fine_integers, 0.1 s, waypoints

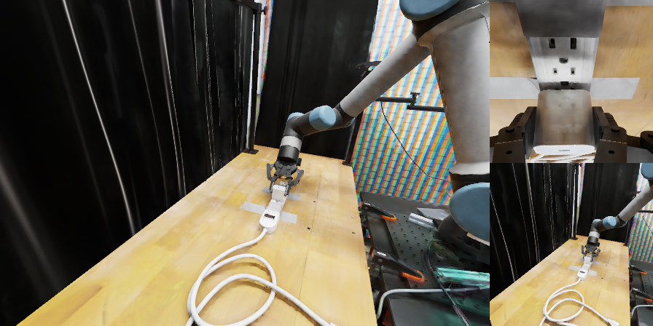R 516 -25 63, 0 70 -71, -100 0 0, 39. Camera 411 588 423, 33 -85 -40, -92 -38 4
51615,-2492,6298,-17666,17583,7252,3944

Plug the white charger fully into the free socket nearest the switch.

51485,-2488,5787,-17701,17569,7265,3
